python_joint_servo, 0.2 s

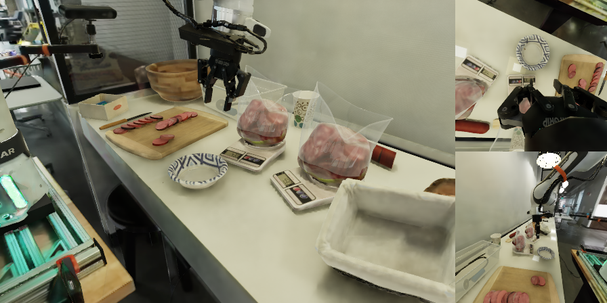R joints 2 7 -20 -132 9 128 -37, 456 -128 179, -15 14 -98, -20 97 17, 59. Camera 1 -667 416, 59 66 -47, 73 -68 -3
arm.servo_j([0.028, 0.121, -0.341, -2.295, 0.160, 2.239, -0.643])
arm.gripper.move(0.059)

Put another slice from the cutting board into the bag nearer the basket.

arm.servo_j([0.142, 0.074, -0.263, -2.455, 0.055, 2.388, -0.377])
arm.gripper.move(0.064)
